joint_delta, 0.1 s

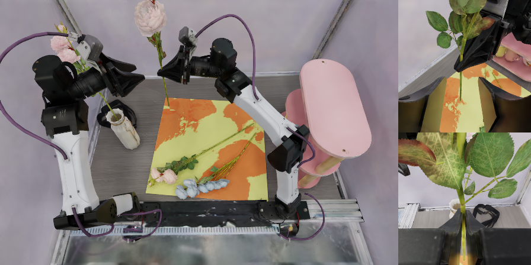R joints 39 114 123 0 -46 7, 347 140 457, 7 99 12, 100 -7 -2, 3. L joints 9 71 101 -29 62 -1, 296 202 510, 61 -79 -1, -79 -61 2, 43. Camera -156 13 955, 49 2 -87, -1 -100 -3

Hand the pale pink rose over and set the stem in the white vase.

R500497498505499498497 L500500500500500500499
